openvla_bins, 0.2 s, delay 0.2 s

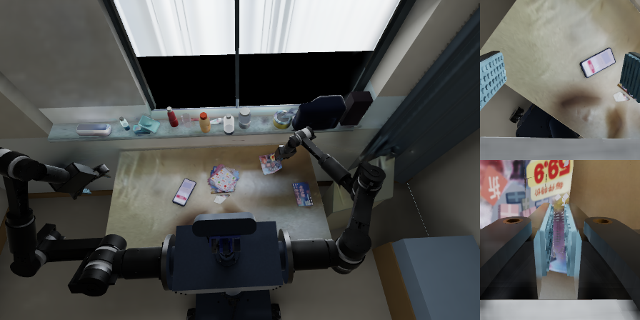R 236 -5 1543, -5 24 97, 98 -15 9, 8. L -540 90 993, -1 19 98, 73 -67 14, 84. Camera 1413, 1 -49 -87

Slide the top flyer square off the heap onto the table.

153 132 139 128 131 134 0 128 128 128 128 128 128 255
